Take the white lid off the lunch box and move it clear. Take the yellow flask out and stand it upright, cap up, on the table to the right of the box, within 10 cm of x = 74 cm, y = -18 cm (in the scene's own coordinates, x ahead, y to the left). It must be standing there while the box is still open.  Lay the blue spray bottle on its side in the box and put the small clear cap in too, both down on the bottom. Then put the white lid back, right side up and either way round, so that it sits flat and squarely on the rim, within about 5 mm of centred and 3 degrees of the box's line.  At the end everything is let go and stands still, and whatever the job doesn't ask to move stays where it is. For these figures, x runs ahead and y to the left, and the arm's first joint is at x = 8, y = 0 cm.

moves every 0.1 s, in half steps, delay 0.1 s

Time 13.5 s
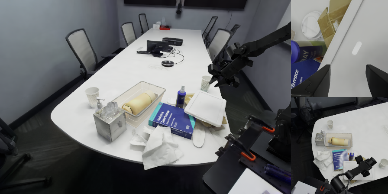C535 R597598428462587531591542494034

R503504497
hold
hold
hold
R494500506502498499500
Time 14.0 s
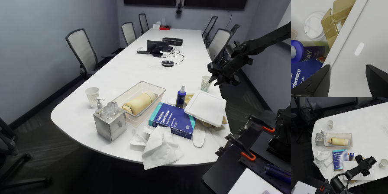C535 R596597428462587531591541494034

R471500522505490496500
R438504543510482493500
R405508558516474491500
R372512565522466489500
R339518562524460488500
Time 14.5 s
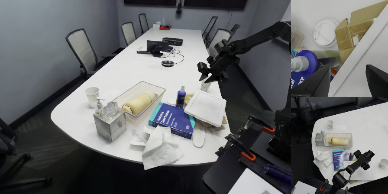C535 R582599437462587533593536510034

R310524551527458487500
R290532532530456488500
R273540506531456492500
R272542479530458495500
R279544454528460497500
